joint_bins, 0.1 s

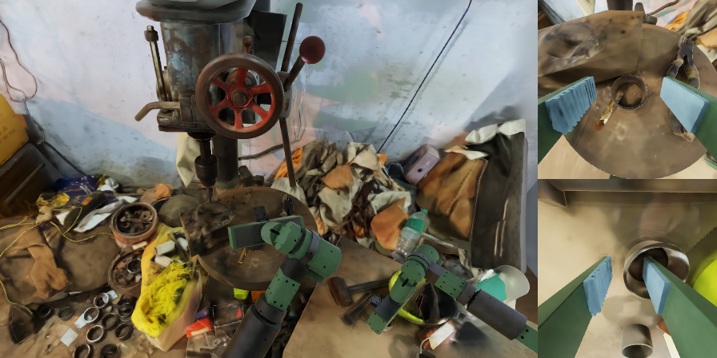R joints 139 -81 -144 -59 42 89 2, 475 -185 23, 0 0 -100, 57 -82 0, 35. L joints -112 -105 131 -106 31 100 -39, 602 193 349, 69 12 -71, 17 -99 0, 73. Camera 110 236 918, 77 -11 -63, -10 -99 4

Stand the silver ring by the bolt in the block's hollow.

128 128 128 128 128 128 128 97 128 128 128 128 128 128 128 215
